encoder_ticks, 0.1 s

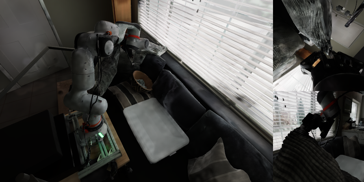R joints 46 21 -15 -102 87 110 -58, 465 563 670, -28 91 -30, -54 11 84, 25. Camera 38 -546 1257, 33 60 -73, 88 -48 0
2577,2284,1879,887,3034,3297,1388,25

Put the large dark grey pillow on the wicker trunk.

2539,2346,1873,924,3038,3252,1333,0
